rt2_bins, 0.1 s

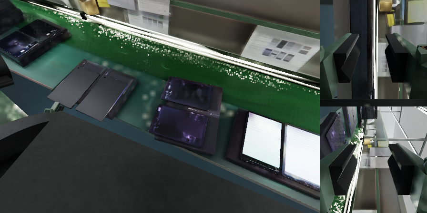R 201 -366 240, 32 95 0, 0 0 100, 33. L 262 658 37, 96 27 1, -1 0 100, 28. Base. Head 23 60. Camera 100 26 710, 46 20 -86, 38 -92 -1

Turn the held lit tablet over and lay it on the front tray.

0 128 128 128 128 128 128 140 126 127 128 128 128 128 151 128 128 128 128 128
